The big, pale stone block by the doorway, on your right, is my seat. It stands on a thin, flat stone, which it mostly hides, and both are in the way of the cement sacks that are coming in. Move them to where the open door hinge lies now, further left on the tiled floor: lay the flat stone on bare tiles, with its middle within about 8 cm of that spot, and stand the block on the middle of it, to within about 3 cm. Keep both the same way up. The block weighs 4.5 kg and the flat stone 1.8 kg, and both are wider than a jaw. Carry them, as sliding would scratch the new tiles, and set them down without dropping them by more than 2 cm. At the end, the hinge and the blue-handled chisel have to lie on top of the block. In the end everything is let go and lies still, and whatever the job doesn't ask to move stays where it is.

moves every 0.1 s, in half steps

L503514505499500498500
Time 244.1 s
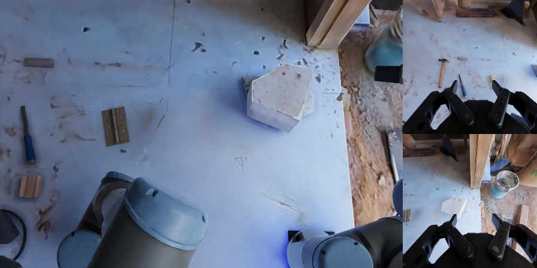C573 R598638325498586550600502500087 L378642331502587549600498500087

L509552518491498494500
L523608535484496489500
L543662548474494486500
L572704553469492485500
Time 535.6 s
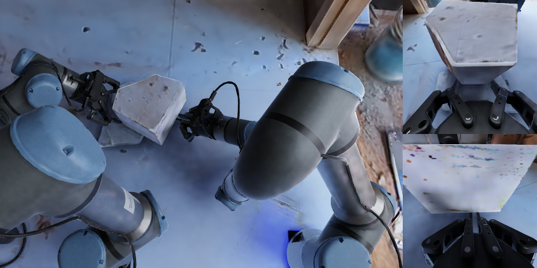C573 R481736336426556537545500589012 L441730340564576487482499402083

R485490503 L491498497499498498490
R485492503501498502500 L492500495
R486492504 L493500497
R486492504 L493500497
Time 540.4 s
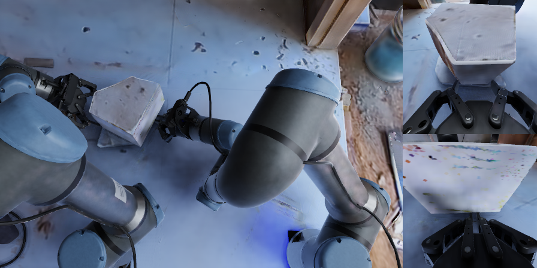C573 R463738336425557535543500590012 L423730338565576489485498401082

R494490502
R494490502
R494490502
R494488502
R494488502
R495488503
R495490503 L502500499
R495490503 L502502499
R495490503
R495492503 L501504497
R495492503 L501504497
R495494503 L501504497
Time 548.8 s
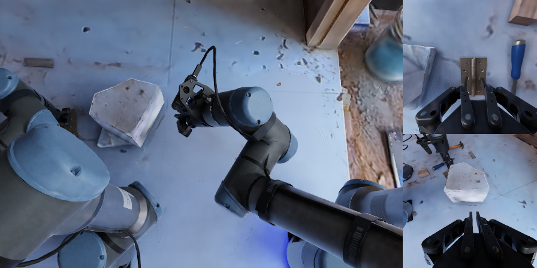C573 R485700326447581525543500590012 L387736330500600500402500480036

L500504500
L500506500
L502506499
L502506499
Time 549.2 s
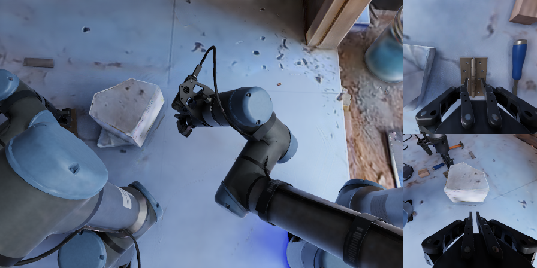C573 R485700326447581525543500590012 L387737330500600500402500480036

L503504501
L503506501
L503506501
L500504500
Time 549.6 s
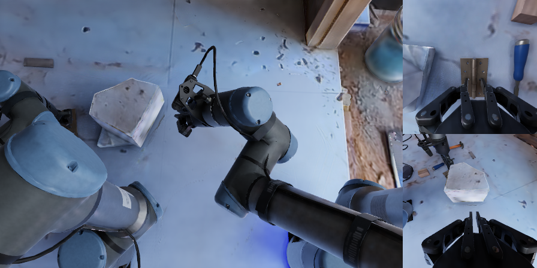C573 R485700326447581525543500590012 L387738330500600500402500480036

L500504500
L500504500
L500506500
L500506500
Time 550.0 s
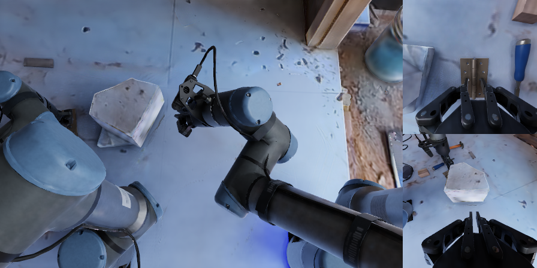C573 R485700326447581525543500590012 L387739330500600500402500480036

L500506500
L500506500
hold
L500504500
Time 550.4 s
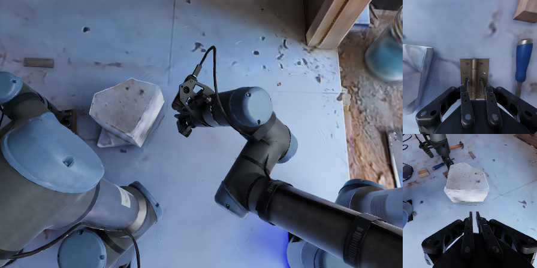C573 R485700326447581525543500590012 L387740330500600500402500480036

L500504500
L500506500
hold
hold
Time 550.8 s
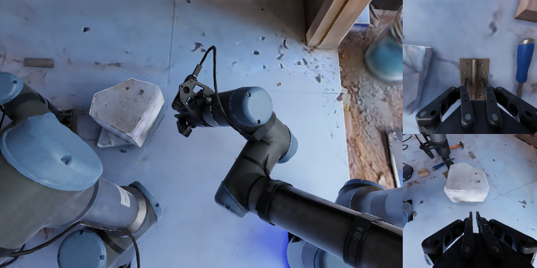C573 R485700326447581525543500590012 L387741330500600500402500480036

L500502500
L500504500
L500506500
L500504500
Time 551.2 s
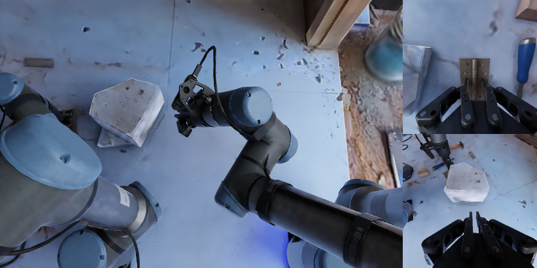C573 R485700326447581525543500590012 L387741330500600500402500480036

L500504500
L500500500
hold
L502498499
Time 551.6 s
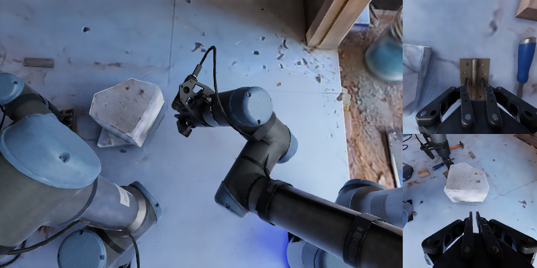C573 R485700326447581525543500590012 L387741330500600501402500480036

L500496500
L500494500
L498494501
L498494501
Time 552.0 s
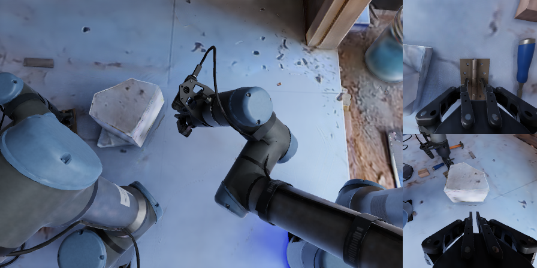C573 R485700326447581525543500590012 L387741330500600500402500480036

L498494501
L498494501
hold
hold
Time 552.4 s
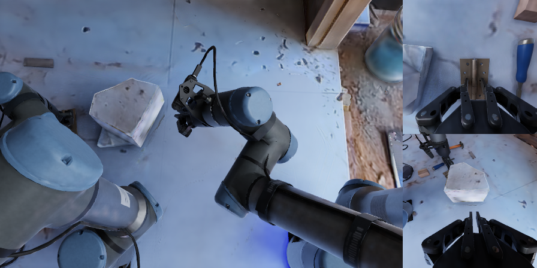C573 R485700326447581525543500590012 L387740330500600500402500480036

hold
L500498500500500500464
L500498500500500500464
L500498500500500500465
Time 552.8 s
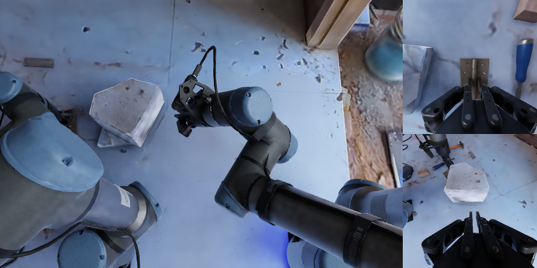C573 R485700326447581525543500590012 L387740330500600500402500480015

L500500500500500500480
L500500500500500500488
L500500500500500500488
L500492500500500500488
L500486500
L511462502
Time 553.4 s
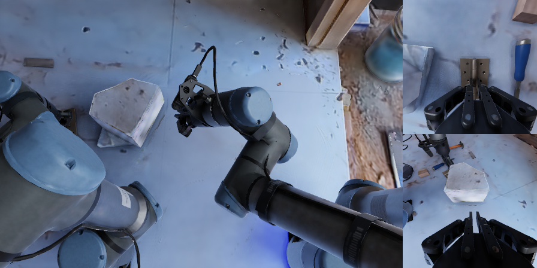C573 R485700326447581525543500590012 L387738330500600500402500480012

L524446504
L539420508
L545410507
L549400509
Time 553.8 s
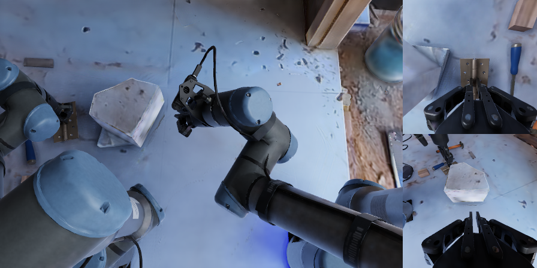C573 R485700326447581525543500590012 L394725331500600500402500480012

L549400506
L549398509
L549400506
L548400507
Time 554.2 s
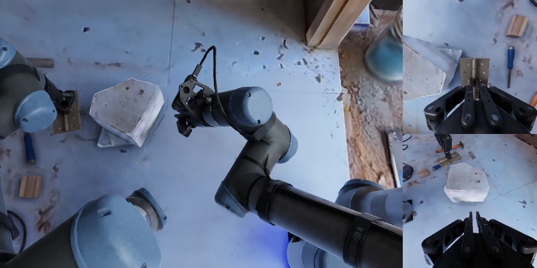C573 R485700326447581525543500590012 L401709332500600500402500480012

L549400506
L530434507
L516472502
hold
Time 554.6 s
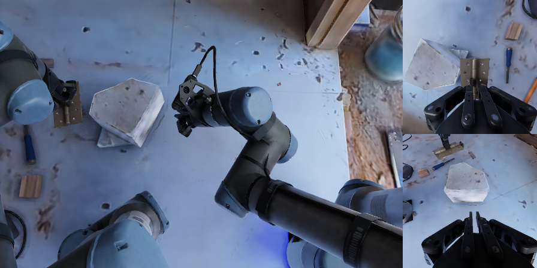C573 R485700326447581525543500590012 L407696333500600500402500480012

hold
L517504504500512500490
L560508516500538500490
L617512527500572500490
L653514527498592501490
